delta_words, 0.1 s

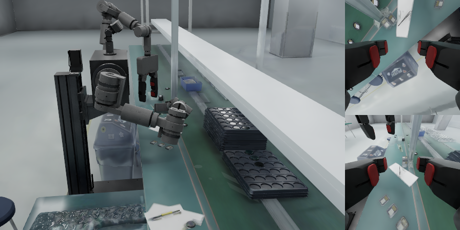R -36 702 1973, -9 43 90, 100 0 10, 106. L -165 663 2167, -1 100 0, -60 -1 -80, 106. Camera 879, 0 34 94, 100 0 0

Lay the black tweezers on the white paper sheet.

done
